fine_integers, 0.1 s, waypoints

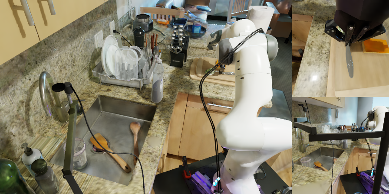R 658 -391 214, 7 -8 -99, 80 -59 10, 6. Camera -304 493 961, 73 -26 -63, -33 -94 0
65754,-39122,21382,27157,13716,357,574

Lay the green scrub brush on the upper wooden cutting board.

67618,-38971,20680,27160,13847,790,32
